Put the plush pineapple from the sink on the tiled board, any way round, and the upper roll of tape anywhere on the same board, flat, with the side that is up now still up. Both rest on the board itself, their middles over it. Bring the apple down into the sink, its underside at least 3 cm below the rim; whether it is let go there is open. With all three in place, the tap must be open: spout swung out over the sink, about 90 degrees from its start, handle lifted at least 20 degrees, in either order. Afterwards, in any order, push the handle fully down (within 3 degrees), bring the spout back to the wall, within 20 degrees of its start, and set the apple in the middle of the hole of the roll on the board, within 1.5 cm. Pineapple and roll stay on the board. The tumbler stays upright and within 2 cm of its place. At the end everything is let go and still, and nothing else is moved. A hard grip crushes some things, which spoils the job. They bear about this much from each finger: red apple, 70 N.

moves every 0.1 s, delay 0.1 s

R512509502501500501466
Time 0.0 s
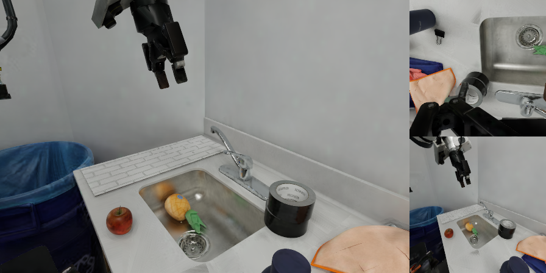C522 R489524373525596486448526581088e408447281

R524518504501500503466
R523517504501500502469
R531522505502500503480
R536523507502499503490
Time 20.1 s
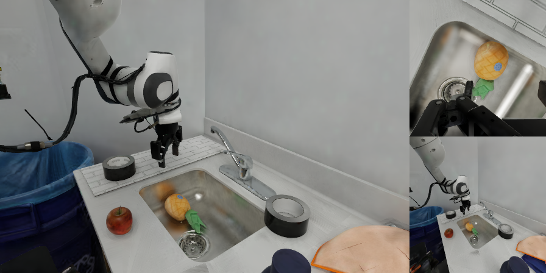C522 R476595425497599512543491590078e442465326

R522504470503501501500
R521510471504502501500
R524517471504503501500
R517514476503502501500
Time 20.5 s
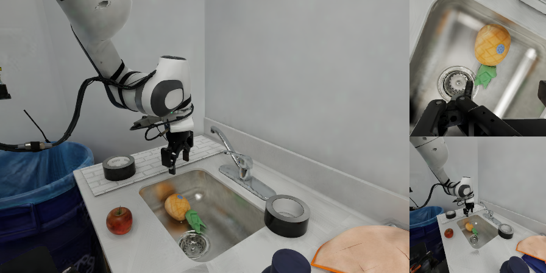C522 R485598419497599515547488587078e445465324

R516522480503502501500
R513528485504502501500
R512533487504502501500
R510530488503501501500
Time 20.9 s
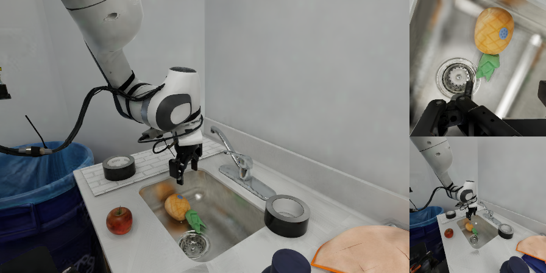C522 R491605415497598517551486585078e449467325

R508527490
R506521492503500501500
R505516495
R505512496
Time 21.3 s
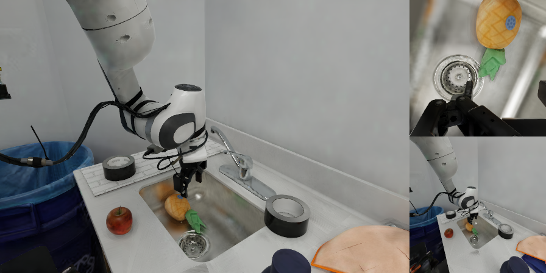C522 R494614412497598519554485583078e453472327

R504509497502500501500
R503507499
R503506499
R503506499503499500500
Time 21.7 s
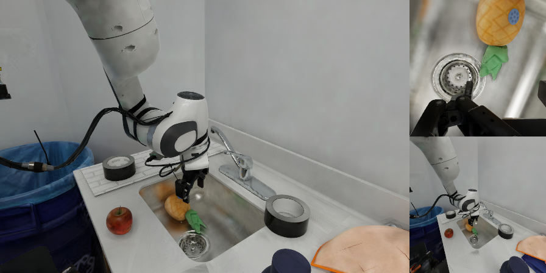C522 R496618412497598520555485582078e455474328

R503506498
R502505498
R501502498
hold
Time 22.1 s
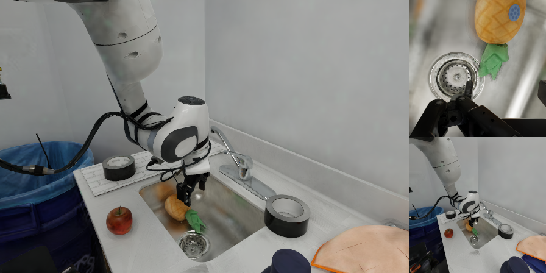C522 R497620411498598521555484582078e456476329

R500497499
R499496499
R499496499
R499496499
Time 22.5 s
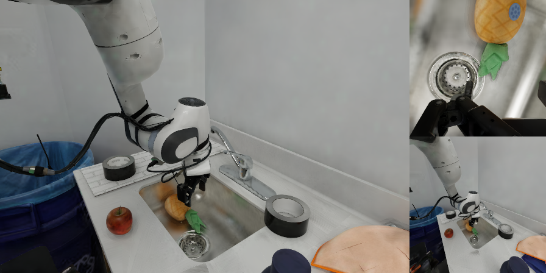C522 R497621412498598521555483582078e457476329

R498497499
R498497498
R497498498
R497498498
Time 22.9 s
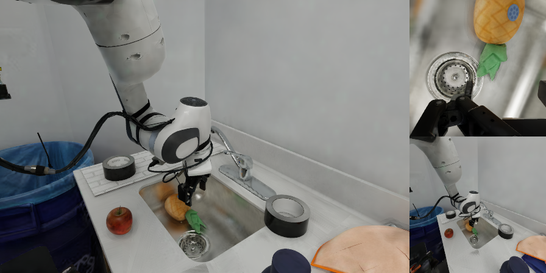C522 R497620412497597522554483582078e458476328

R498499498
R498499497
R499498497
R499498497
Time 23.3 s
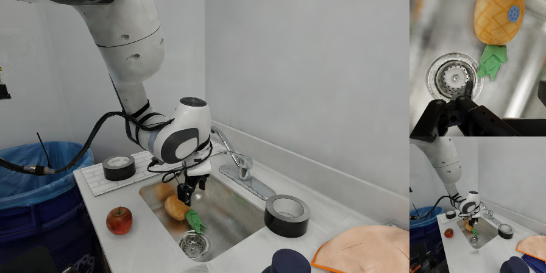C522 R497620412497597522554483582078e458476328

R500498498
R500498499
R500498499
hold
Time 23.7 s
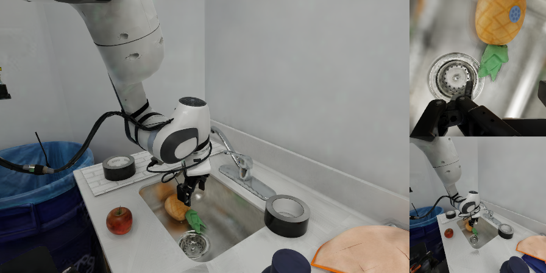C522 R496620411497597522554483582078e457476328

hold
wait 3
R500515505499501500500
R498529509498501500500
R499529509
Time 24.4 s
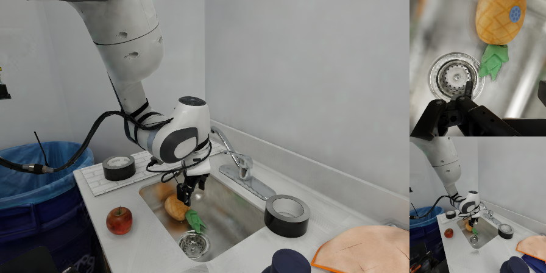C522 R496620411497598522554483583078e457476328

R499540515
R502547519499501499500
R504544519
R505547520
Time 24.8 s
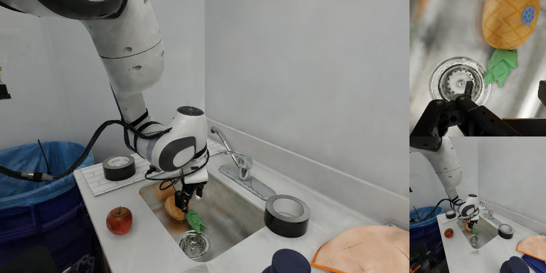C522 R494628412497598520554485583078e458481332

R505546519
R506544518
R506535516
R506531515
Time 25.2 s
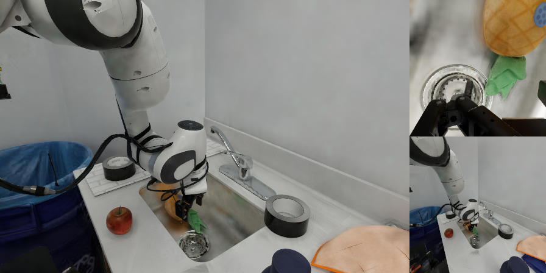C522 R494638414496598520554485583078e460488337

R506527514
R505525514
R505524513
R504523512
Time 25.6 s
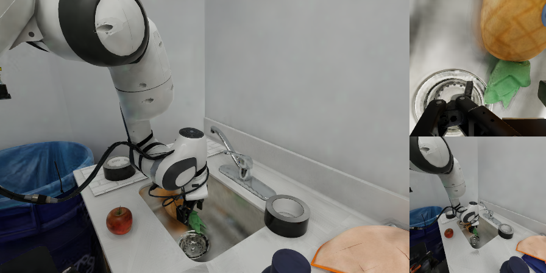C522 R494644415496598520554485583078e461493339

R504522511
R504521510
R504521510
R504519509
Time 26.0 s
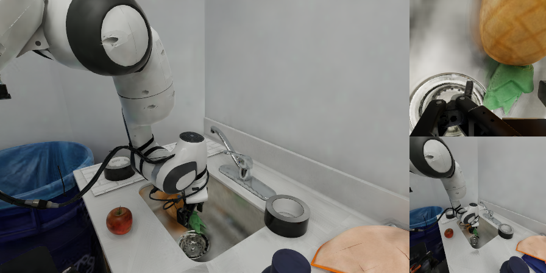C522 R494647416496598520554485583078e462496341

R504517509
R504514508
R504512508
R504511508
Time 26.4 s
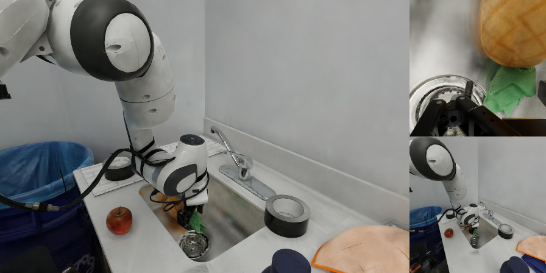C522 R494649417496598520554485583078e462498341

R503511507
R502510506
R501508504
R502505502
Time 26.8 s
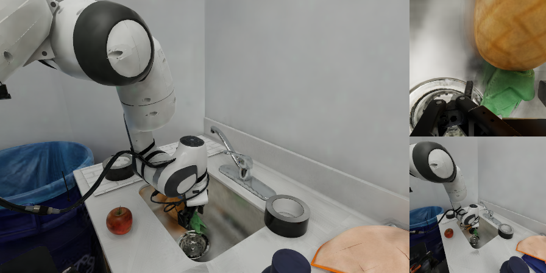C522 R495651418497598520555485582078e462500343

R502501501
R502498500
R501497499
R499497498
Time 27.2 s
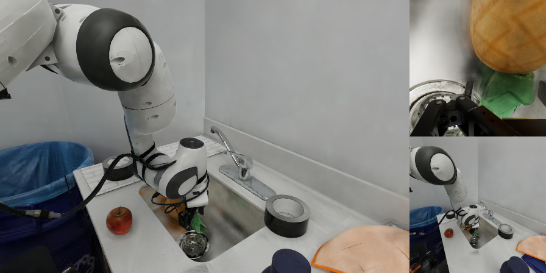C522 R496652419498598520554484582078e462502343

R498498498
R498498498
R498498498
R498498498
R498498498
R498498498
R498498498499500501460
R498498498499500501460
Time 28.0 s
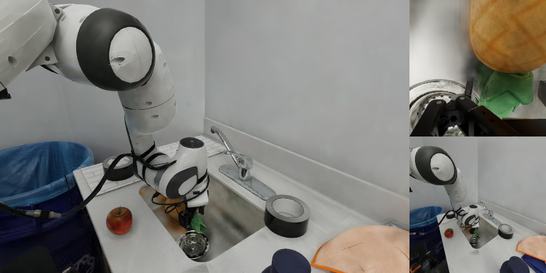C522 R496652419498598520554484582077e462502343

R498498498499500501460
R498498498499500501460
R498498498499500501460
R499498498499500501460
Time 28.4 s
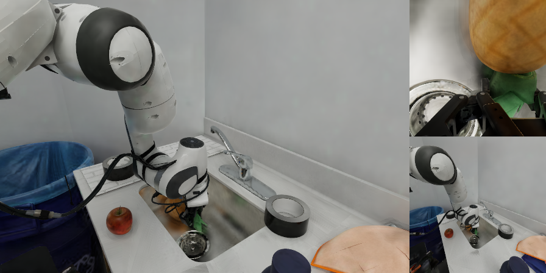C522 R496652419498598520555484582039e462502343

R499499498500500501466
R500499499500500500468
R501485498500500500468
R502471498500500500468
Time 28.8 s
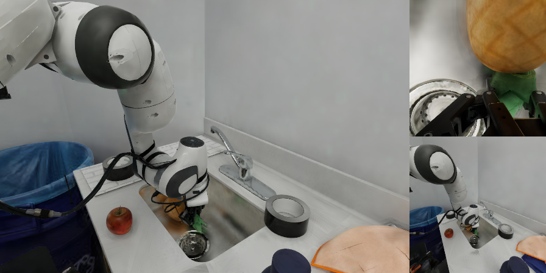C522 R495651419497598519555485583032e462500343

R503449496
R504433494
R503423492
R501419490
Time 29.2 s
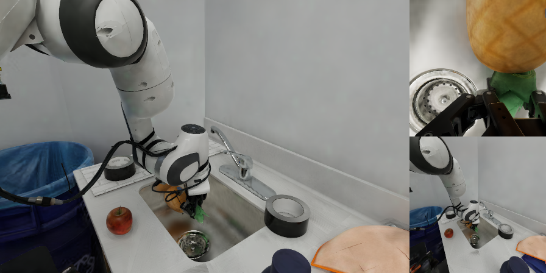C522 R497639419498598519554485583032e460492339

R499419489
R498420490
R495422494
R492424499
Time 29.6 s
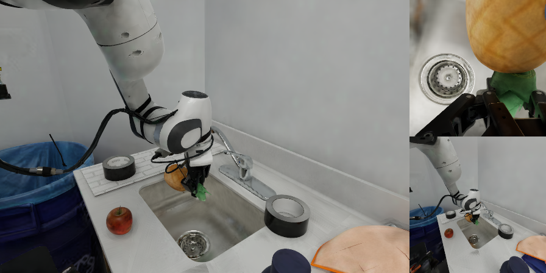C522 R499615417498598518554485583032e454476331

R484442513501503501490
R476460525502504501490
R472476533502504501490
R469491540501504501490
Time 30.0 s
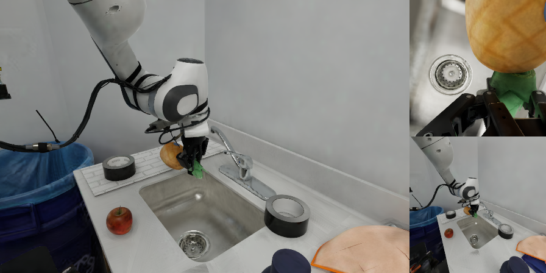C522 R495597419498598519556486582032e447466324

R470498545501504500490
R473500549501504500490
R485503540501503499490
R487505542501504499490
